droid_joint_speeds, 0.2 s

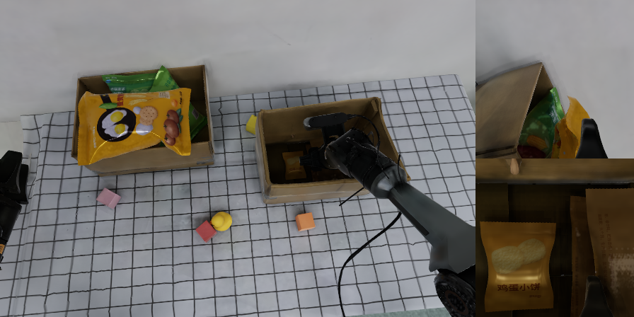R joints 23 114 -80 -19 48 28, 425 -196 73, 29 -15 -95, 4 -99 16, 47. L joints 43 83 -38 63 -53 -114, 378 419 256, 99 -8 -13, 9 -36 93, 42. Camera 176 45 759, 35 -3 -93, -6 -100 1

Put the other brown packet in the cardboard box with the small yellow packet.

[0.00, -0.01, 0.00, 0.00, 0.00, 0.00, 0.59, 0.00, 0.00, 0.00, 0.00, 0.00, 0.00, 0.58]
